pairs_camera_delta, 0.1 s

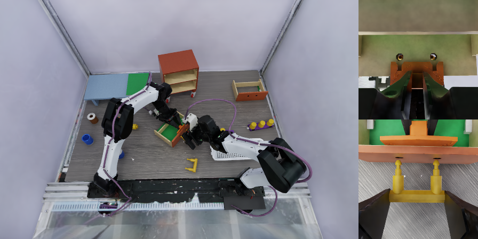R 58 88 959, -60 -6 80, 60 -69 39, 68. L -5 35 969, 46 71 54, 61 -69 39, 16. Camera 929, -1 -51 -86

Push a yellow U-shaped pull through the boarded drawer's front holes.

R: position x=-2 y=-3 z=+1 rotation rx=+0.1 ry=+0.3 rz=+0.2 grip=-41 | L: grip=-16
